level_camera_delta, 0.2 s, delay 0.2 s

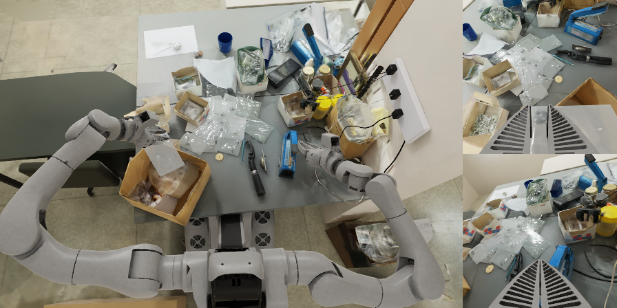R 295 1094 499, -34 67 66, 94 25 22, 0. L -252 1037 506, 40 86 33, 49 10 -86, 27. Camera 1357, 1 92 38, 100 -1 0

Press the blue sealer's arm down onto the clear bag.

R500500500 L484490452489499495473
